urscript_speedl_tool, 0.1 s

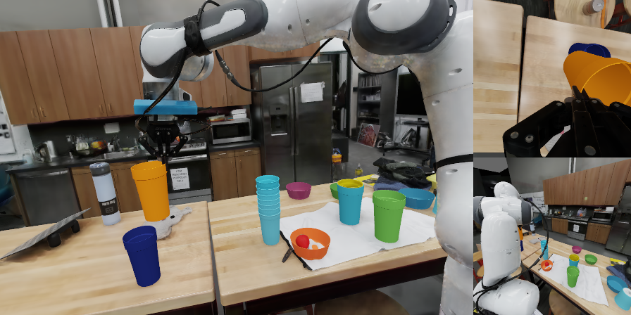R -209 163 628, -10 99 -4, -95 -11 -28, 3. Camera 491, -2 24 97, 100 9 0

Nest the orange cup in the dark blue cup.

speedl(in_tool([0.007, 0.071, 0.026, 0.00, -0.01, -0.06]), a=5)
rq_move(254)
